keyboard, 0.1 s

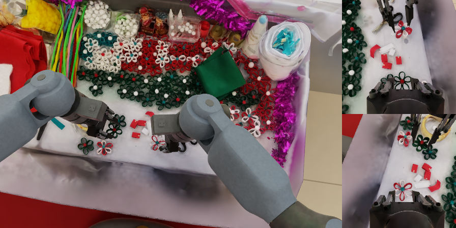R -31 979 158, -33 94 -3, -10 0 100, 37. L -164 980 192, 32 94 -9, -28 0 -96, 37. Camera 1029, 0 97 24, 100 0 0

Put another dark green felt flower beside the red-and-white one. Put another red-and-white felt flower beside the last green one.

R> a13 f5 s5 e1 x5 L> d3 f4 s13 q1 x5
